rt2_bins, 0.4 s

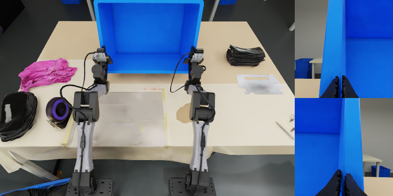R 700 -300 237, 90 -2 43, -2 -100 0, 6. L 701 223 237, 91 0 41, 0 -100 -1, 6. Camera -81 -23 849, 57 -1 -82, -1 -100 1

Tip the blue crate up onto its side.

0 121 128 123 128 134 128 248 121 128 123 129 135 129 247
